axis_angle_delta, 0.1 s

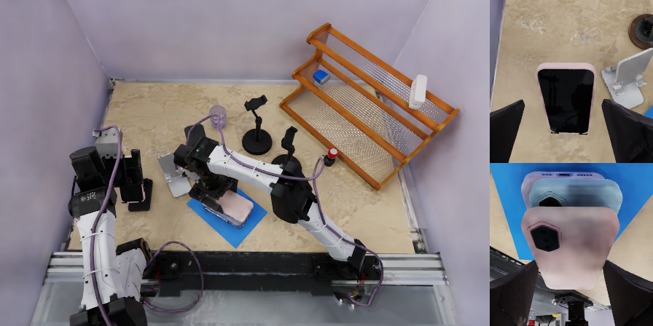R 197 66 64, -4 -8 -100, 86 -51 1, 75. L 246 362 181, 80 8 -60, 6 -100 -4, 89. Camera -152 11 957, 48 -1 -88, 0 -100 1

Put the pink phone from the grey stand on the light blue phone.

right position: 0.3 0.5 -0.6; rotation: 0.89 -0.45 0.00 1.9; gripper: 6.2
left position: 1.5 0.1 -1.1; rotation: -0.48 0.88 -0.03 3.6
